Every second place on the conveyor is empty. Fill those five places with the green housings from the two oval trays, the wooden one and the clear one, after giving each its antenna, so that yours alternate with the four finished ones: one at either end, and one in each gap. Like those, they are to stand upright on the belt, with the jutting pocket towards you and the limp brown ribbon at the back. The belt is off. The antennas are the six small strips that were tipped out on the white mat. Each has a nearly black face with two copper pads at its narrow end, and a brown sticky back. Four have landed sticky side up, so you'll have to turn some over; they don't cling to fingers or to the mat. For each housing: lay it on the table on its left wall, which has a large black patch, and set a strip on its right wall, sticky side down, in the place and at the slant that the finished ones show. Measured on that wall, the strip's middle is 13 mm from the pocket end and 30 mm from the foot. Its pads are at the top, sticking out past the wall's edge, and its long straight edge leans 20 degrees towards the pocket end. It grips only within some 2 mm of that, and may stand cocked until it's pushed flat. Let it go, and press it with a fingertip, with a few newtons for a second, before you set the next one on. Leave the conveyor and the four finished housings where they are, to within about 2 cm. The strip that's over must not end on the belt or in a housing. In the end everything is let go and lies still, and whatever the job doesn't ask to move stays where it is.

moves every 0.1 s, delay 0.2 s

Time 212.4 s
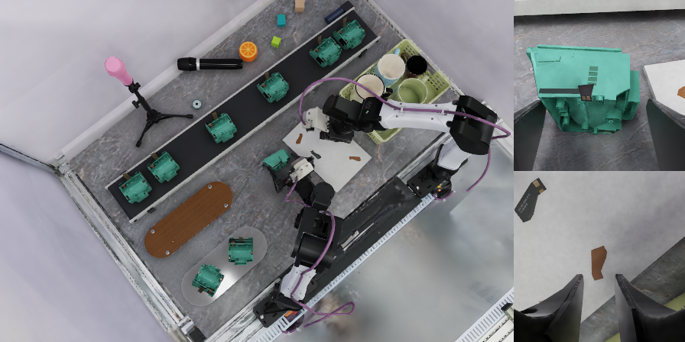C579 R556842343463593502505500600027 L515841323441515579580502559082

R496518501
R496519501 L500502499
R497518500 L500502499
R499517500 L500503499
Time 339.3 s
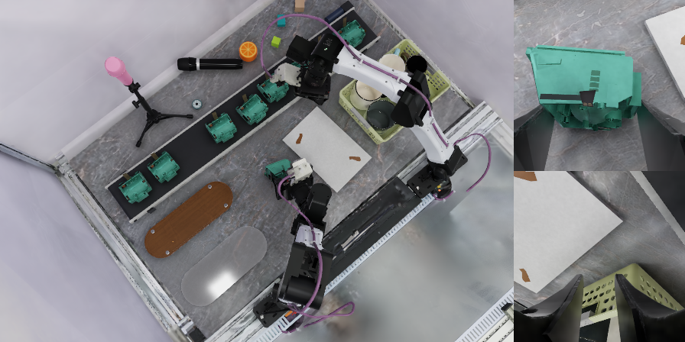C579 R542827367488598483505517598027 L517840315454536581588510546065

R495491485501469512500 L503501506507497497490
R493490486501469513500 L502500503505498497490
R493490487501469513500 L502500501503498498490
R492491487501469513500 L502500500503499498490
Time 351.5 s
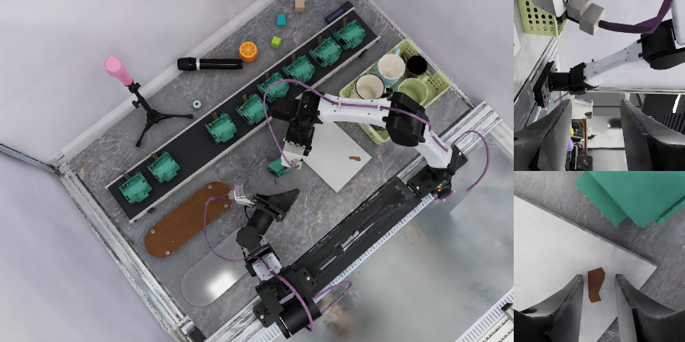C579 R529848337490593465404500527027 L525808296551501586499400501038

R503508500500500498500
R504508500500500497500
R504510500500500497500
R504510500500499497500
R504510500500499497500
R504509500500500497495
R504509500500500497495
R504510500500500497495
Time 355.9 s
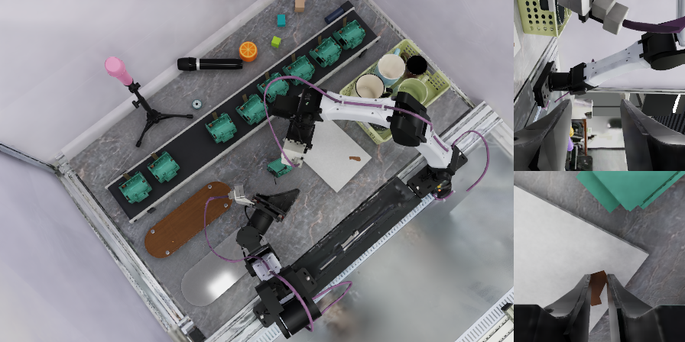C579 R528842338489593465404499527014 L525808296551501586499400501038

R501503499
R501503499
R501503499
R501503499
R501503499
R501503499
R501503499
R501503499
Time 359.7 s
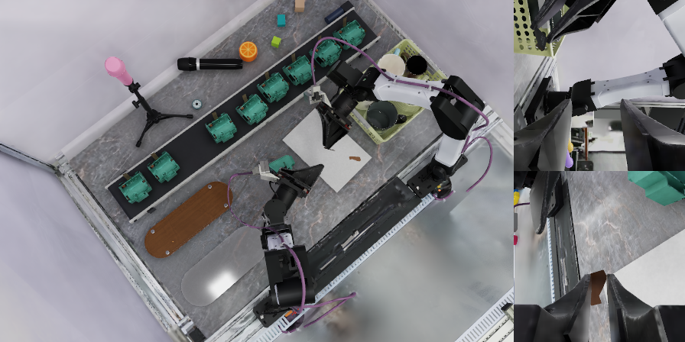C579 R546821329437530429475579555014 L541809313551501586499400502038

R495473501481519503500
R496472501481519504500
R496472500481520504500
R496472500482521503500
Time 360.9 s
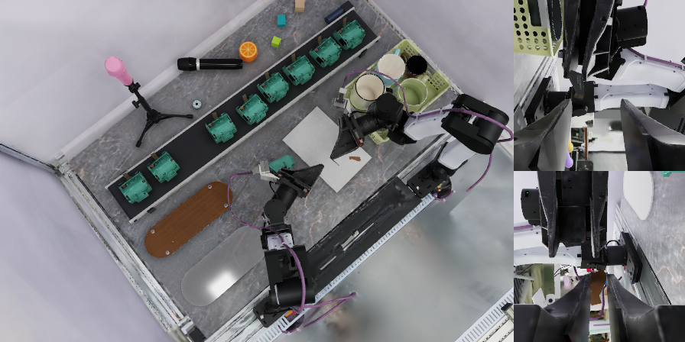C579 R549814321409508459505600508014 L541809313551501586499400502038

R486489502497511505500
R487491501497510504500
R489493502498509504500
R492495504499508503500
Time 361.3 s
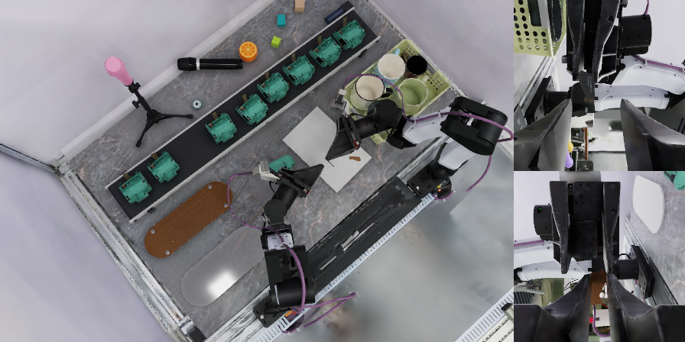C579 R545811320407506465505600504014 L541809313551501586499400502038

R494495505500507504500
R495496505500506504500
R496496504500505504500
R496496504500505504500
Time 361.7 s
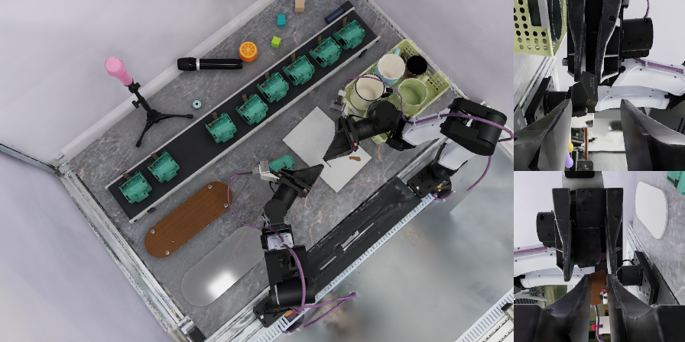C579 R544811320406505468505600502014 L541809313551501586499400502038

R497497503500504503500
R498497503501503503500
R498496502501502502500
R499497501
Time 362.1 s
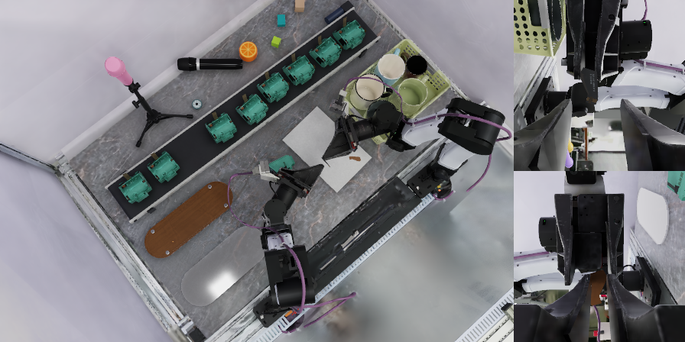C579 R543811320404504471504600501014 L541809313551501586499400502038

hold
hold
hold
L503501502
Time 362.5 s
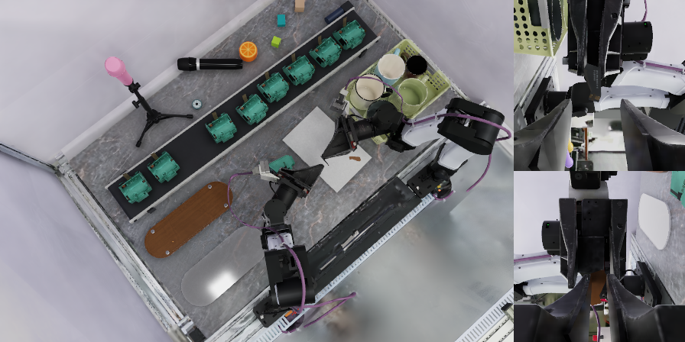C579 R543810321404503472502600502014 L541809313551501586499400502038

L506501504
L507501505
L504501507
L502500509
L502499511
L503498512
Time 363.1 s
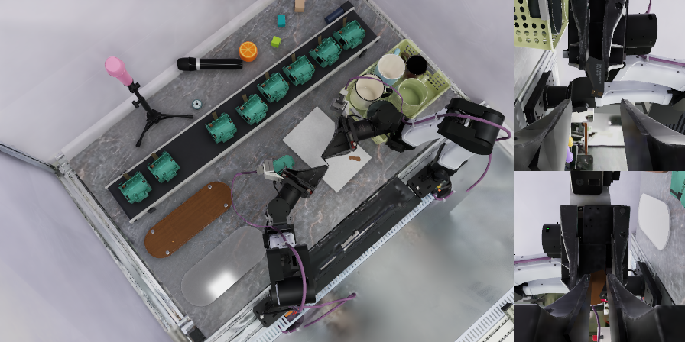C579 R542810321404503473502600502014 L544810313554502584499400503038

L500497512501497500484
L498497510501497500484
L496497508501497500488
L496498507
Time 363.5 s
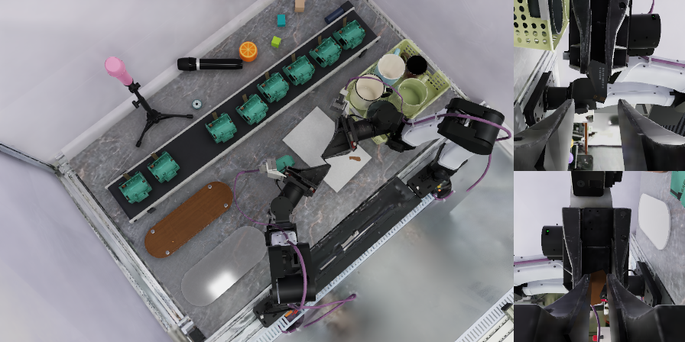C579 R543810321404503473502600502014 L546810314554502584499400503029

L496498507
L497498507
L497498506
L498498504
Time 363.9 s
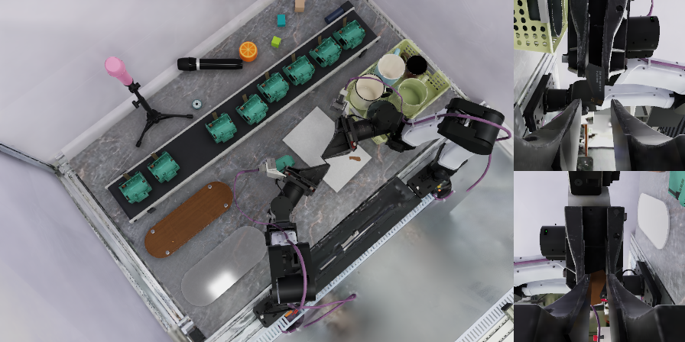C579 R543810321404503472503600502014 L546810314553502585499400503022

R500498500 L499499502
hold
hold
hold
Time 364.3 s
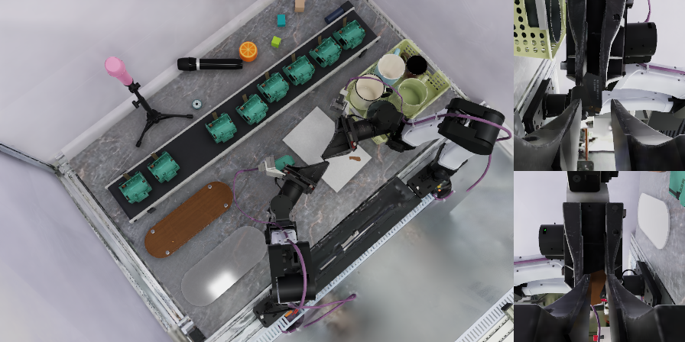C579 R543810321404503472503600502014 L545809316551501586500400502022

L500501499500500500495
L500501499500500500495
L500500500500500500495
L500500499500500500495
L500500499500500500495
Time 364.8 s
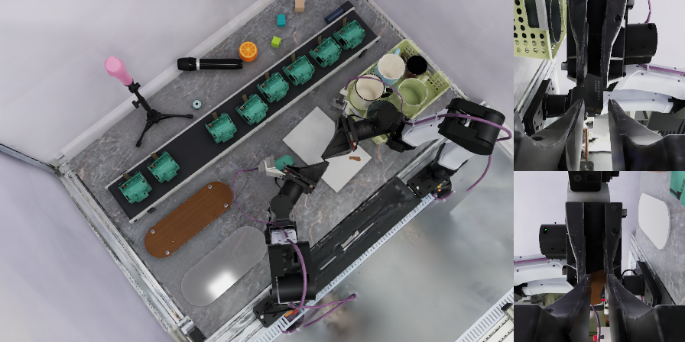C579 R543810321404503472503600502014 L545809316551502586500400502017

L500500499500500500495
L500500500500500500495
L500500499500500500495
hold
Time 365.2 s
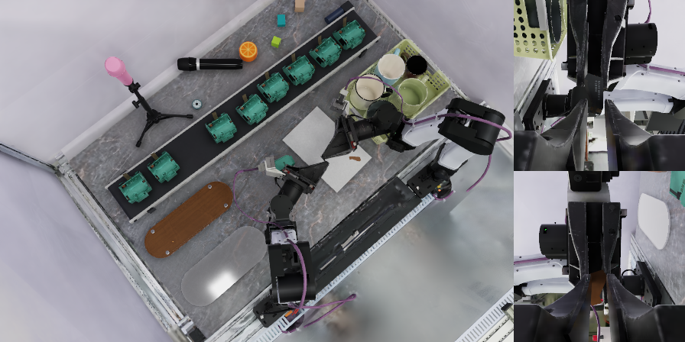C579 R543810321404503472503600502014 L545809316551502586500400502011

hold
hold
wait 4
R500500500500500501513
R500500500500500501513
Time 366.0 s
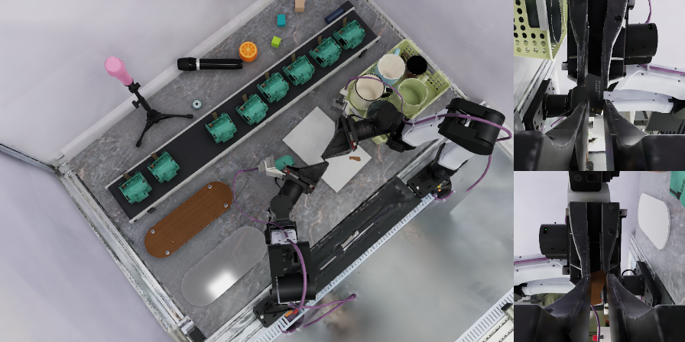C579 R543810321404503472503600502014 L545809316551502586500400502010

R500500500500500501510
hold
hold
hold
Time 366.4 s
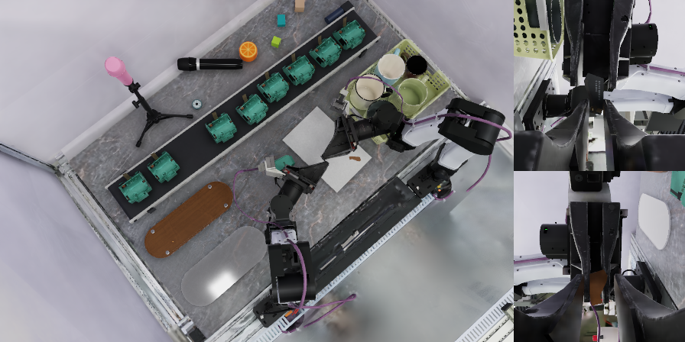C579 R543810321404503473502600502026 L545809316551502586500400502010

hold
R500503500
R500504500 L493499494
R500503500 L486499489
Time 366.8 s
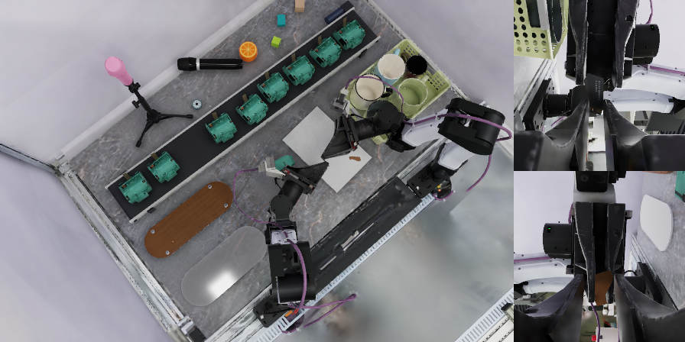C579 R542809321404501473500600503026 L545810316551502586499400503010

R500502500 L482499486497500505500
L480496486494501510500
L485496489489502516500
L488504491484503520500
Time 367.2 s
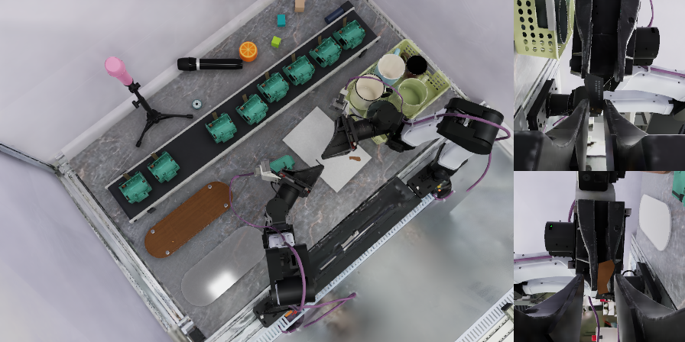C579 R542810321404502473501600503026 L541810313549504587500400505010

L489515497478503521500
L487525499474502522500
L486531498472501522500
L485530497472500523500
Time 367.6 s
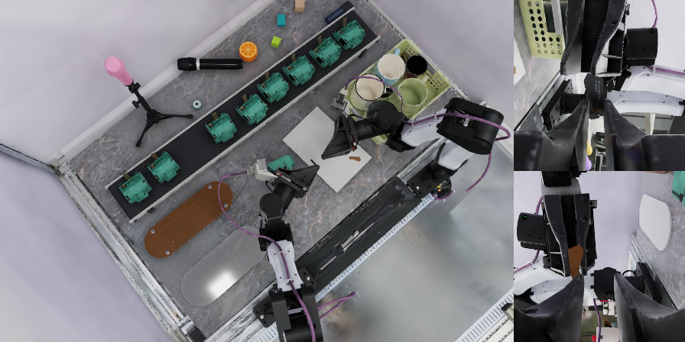C579 R542810321404502473501600503026 L537804312547518586517402511010

L485526497474499524500
L485522497475500525500
L487522498475500525500
L487525498474500524500
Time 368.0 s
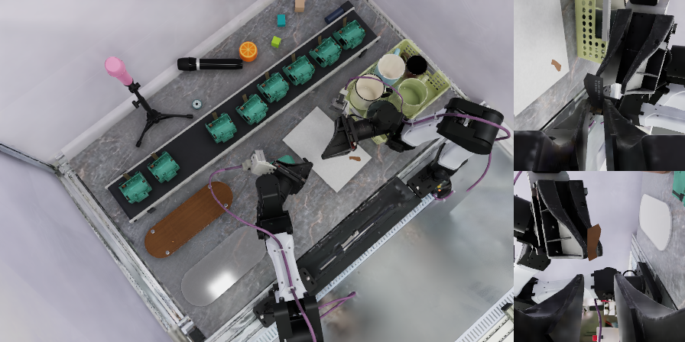C579 R542810321404502473501600502026 L533808315539544581535412532010

L486526497474500524500
L485525496474500524500
L485522496475500525500
L485520497476500525500
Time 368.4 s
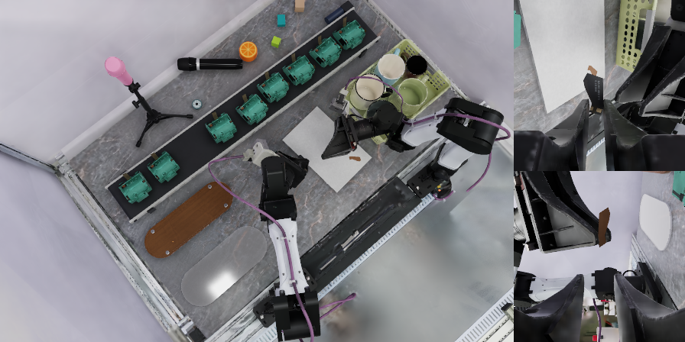C579 R542810321404502473501600502026 L530811317527566570551429548010

L485519496476500525500
L484519495476500525500
L484519494475499525500
L484519492475499525500
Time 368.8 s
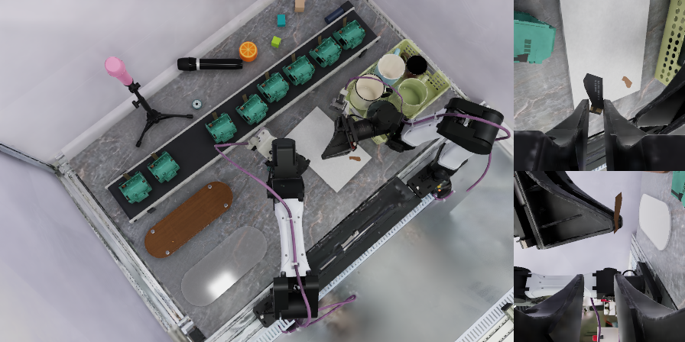C579 R542810321404502472502600502026 L527815320511582556563451560010

L485520490475499525500
L485519488475499526500
L487518486480499520500
L488516486485499515500
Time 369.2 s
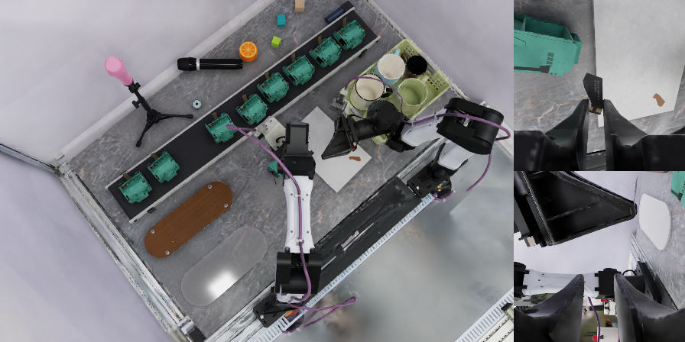C579 R542810321404502472502600502026 L526819322492592539570477568010

L488513485489499510500
L490511489492499507500
L493513491493499506500
L495515492493500505500
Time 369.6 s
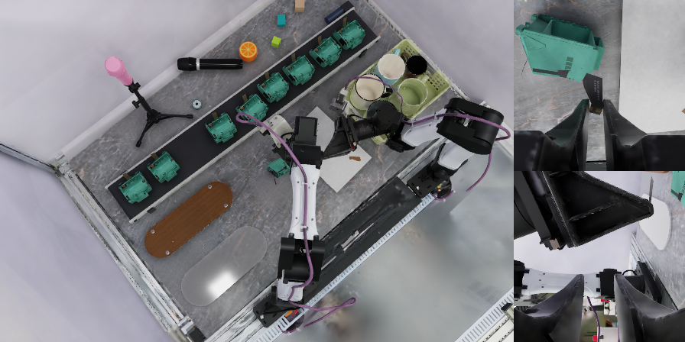C579 R542810321404502472502600502026 L524822321481594529572493569010

L496514492493500505500
L496512492493500504500
L496511492494500503500
L496509492494500503500
